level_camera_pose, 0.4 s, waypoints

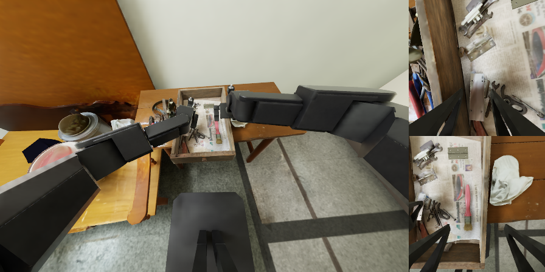R 110 426 354, -2 94 34, 100 0 5, 99. L -95 508 386, -11 91 39, 97 17 -14, 48. Base. Camera 574, -1 86 51, 100 1 0
R528606339498594534600500505099 L476627346489591539597517486048 B500500500

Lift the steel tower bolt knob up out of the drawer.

R527606339 L475636353485590541596523486048
